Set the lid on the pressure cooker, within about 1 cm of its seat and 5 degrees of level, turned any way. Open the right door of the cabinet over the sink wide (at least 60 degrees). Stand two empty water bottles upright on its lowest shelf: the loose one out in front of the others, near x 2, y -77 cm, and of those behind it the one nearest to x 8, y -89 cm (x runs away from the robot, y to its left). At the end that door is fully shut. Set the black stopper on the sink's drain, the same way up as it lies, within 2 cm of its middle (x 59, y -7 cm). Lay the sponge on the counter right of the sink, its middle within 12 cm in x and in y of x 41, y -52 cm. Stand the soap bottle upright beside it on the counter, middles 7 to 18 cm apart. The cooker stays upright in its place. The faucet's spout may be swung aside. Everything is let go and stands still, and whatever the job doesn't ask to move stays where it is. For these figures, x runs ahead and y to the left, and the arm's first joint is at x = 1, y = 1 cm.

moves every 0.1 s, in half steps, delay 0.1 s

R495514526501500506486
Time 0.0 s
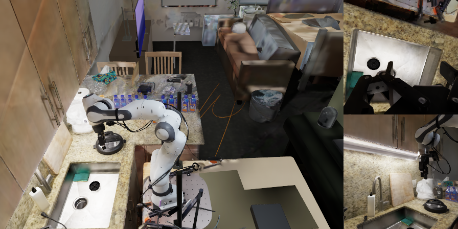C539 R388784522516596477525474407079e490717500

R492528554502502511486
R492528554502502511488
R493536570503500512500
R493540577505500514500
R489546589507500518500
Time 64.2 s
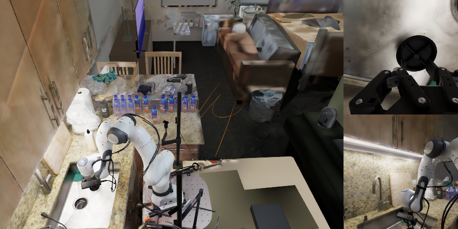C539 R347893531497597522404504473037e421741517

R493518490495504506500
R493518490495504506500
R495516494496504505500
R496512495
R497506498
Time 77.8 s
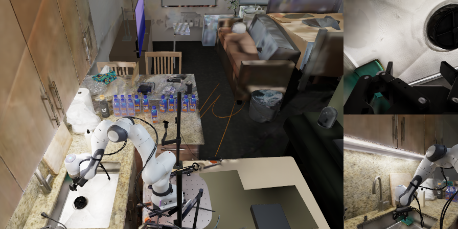C539 R324888522493599509460505409080e418749526

R454518548490464493500
R457516540492468494500
R461516536491470496500
R462514534491472496500
R465512534491476496500
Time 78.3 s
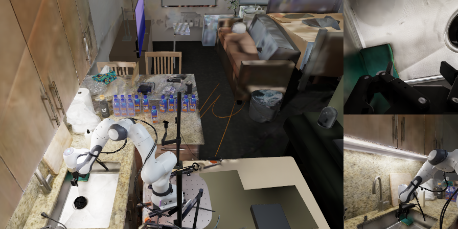C539 R321889533497600504483504402080e418755532

R469512524492486497500
R471512518494488498500
R474512515494490498500
R475512516494490498500
R474510521494490498500
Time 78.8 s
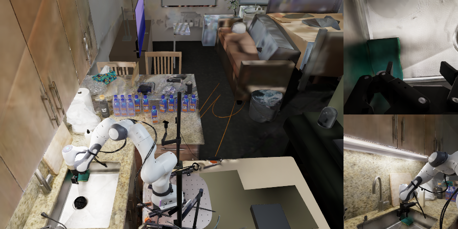C539 R319889537499600503494503400080e418758535

R474510521494490498500
R476510522493490500500
R476512515493492500500
R480512510494496501500
R481512506
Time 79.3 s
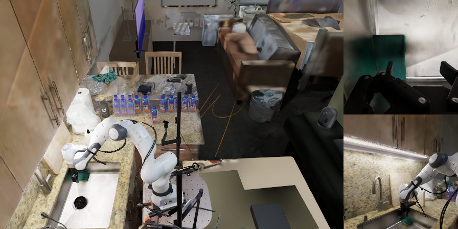C539 R318889540501600502500502400080e417760537

R483510502
R483510502
R482508504
R485508504
R489508504
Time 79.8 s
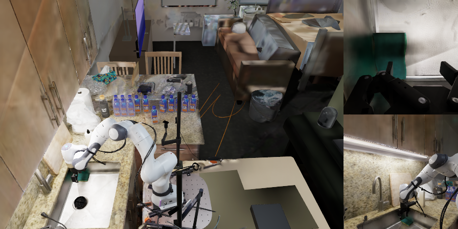C539 R316890540500600501501501400080e417762537

R493506502
R498502503
hold
R502496504
R502496504
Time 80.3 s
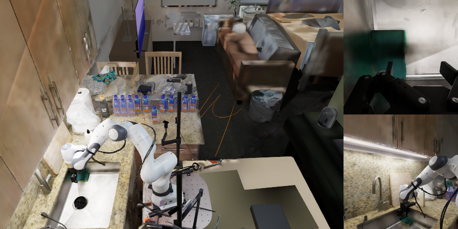C539 R315891540500600499500499400079e417764538

R502496504
R502496504
R502496504
R502496504
R502496504
R502496504
R502496504
R502496504
R502496504
R502496504
R502496504
R502496504
R506522502501500506500
R507548500502500511500
R507564500501500516500
R510576497500504517500
R506576495498506513500
R503570492496506509500
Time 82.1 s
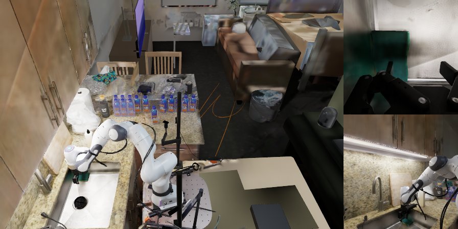C539 R316896541495600501503501400079e417765539

R499562492495506506500
R493558490496506505500
R490546490498506506500
R486538489498506506500
R484530488498506506500
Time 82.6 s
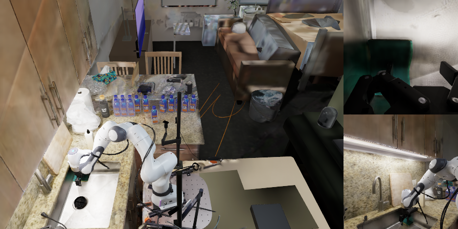C539 R318903542494600501503501400079e416768540

R484526488498506506500
R484524488498506506500
R484524488498506506500
R499524474498506503500
R514524461
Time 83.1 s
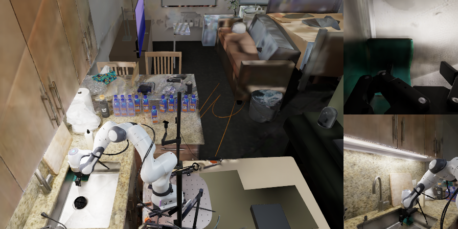C539 R317904542493600501502501400079e416769540

R531524448
R545520444
R500500500500500500500
R500500500
R490498513
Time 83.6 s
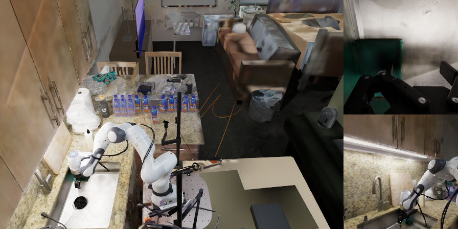C539 R317905538491600502501502400079e415769539

R493500510
R496502505
R500504500
R502504497
R504504495
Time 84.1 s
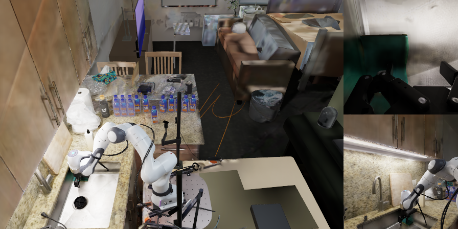C539 R315904540490600502500502400079e415769539

R505504496
R504504495
R502504497
R511502486
R520500477
R530498467
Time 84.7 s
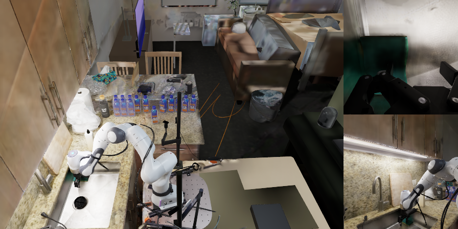C539 R316905540492600502501502400079e415769539

R540494460
R546490455497500500500
R552490454
R554488455
R557486458499506502500
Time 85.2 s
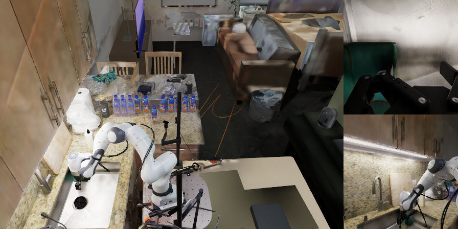C539 R319906534493600500503501400079e415768538

R550486467499506502500
R549486472500506503500
R542480481502506504500
R542482481503506502500
R538484486503506502500
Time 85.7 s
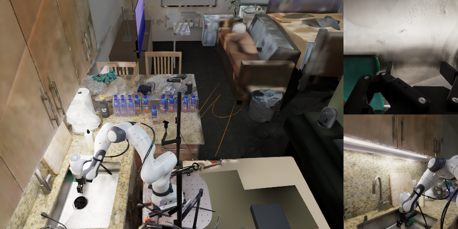C539 R324907528493600498503498400080e415766538

R535484486503506502500
R534484488503504502500
R535488486503504502500
R538486483503504502500
R538488483503506502500
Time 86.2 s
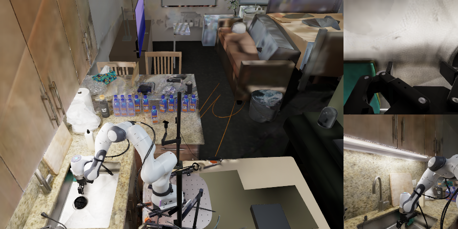C539 R326907526494600498503498400080e416764537

R534488485503506502500
R530488490503506502500
R526490492503504502500
R524492495503504502500
R500500500500500500500
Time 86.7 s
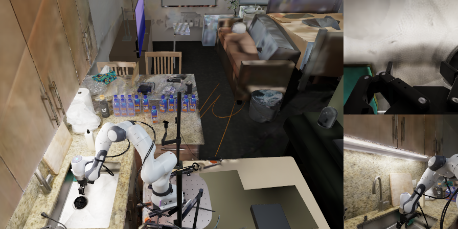C539 R328907525494600498503498400080e416763537

hold
R500498500
hold
R504498498
R505498496
R505498496
R505498496
R505498496
R505498496
R505498496
R505498496
R512484501
R520472507501502496500
R527464518502502494500
R533456530502502491500
R533456540503502492500
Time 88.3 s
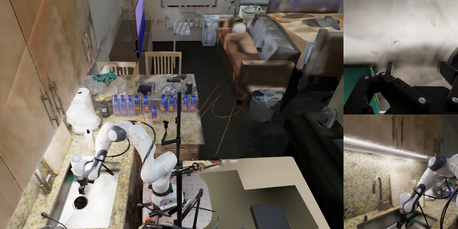C539 R328907527495600498503498400080e416764538

R532460541503504492500
R530466537502502494500
R525472524
R522474517502502497500
R519474514
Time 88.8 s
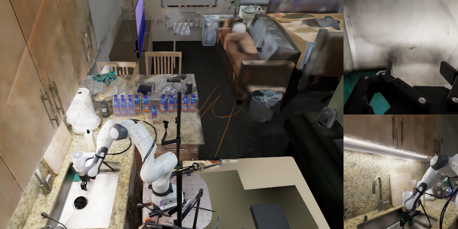C539 R331905534498600499502499400080e419762540

R520474517
R520474520504502495500
R522474524
R520474523
R516474515
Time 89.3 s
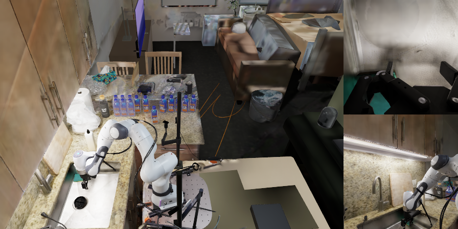C539 R332905536500600499501499400080e420762541

R516474509
R514474505
R513474502
R512474501
R512474501
R512476501
